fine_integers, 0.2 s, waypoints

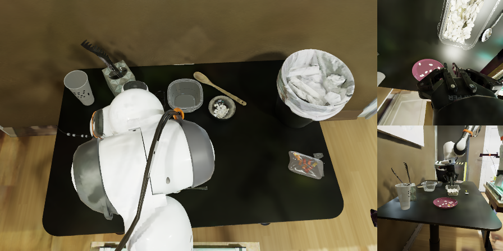R 446 153 130, -13 13 -98, -90 -44 7, 24. Camera 33 -48 1137, 45 0 -89, 1 -100 0
44609,15337,13011,-26161,16499,2836,2366

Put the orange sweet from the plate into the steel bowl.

45163,23732,9509,-27142,15854,1367,2335
